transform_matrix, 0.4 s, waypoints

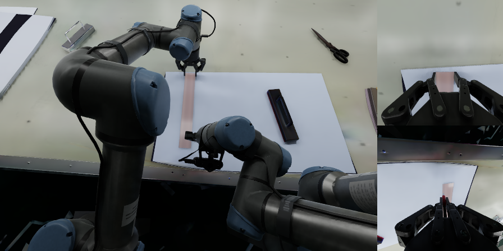R 327 -29 101, 31 23 -92, 5 97 25, 10. L 712 0 18, 0 1 -100, -5 -100 -1, 51. Camera 74 2 748, 43 0 -90, 1 -100 0
right matrix: -0.951 0.046 0.306 0.327 0.120 0.967 0.227 -0.029 -0.285 0.252 -0.925 0.101; gripper: 0.010
left matrix: 0.999 -0.051 -0.004 0.712 -0.051 -0.999 0.006 0.000 -0.004 -0.006 -1.000 0.018; gripper: 0.051

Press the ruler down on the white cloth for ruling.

right matrix: -0.952 0.043 0.303 0.327 0.116 0.967 0.228 -0.030 -0.283 0.252 -0.925 0.102; gripper: 0.000
left matrix: 0.999 -0.045 -0.005 0.712 -0.045 -0.999 0.004 -0.004 -0.006 -0.003 -1.000 0.016; gripper: 0.041
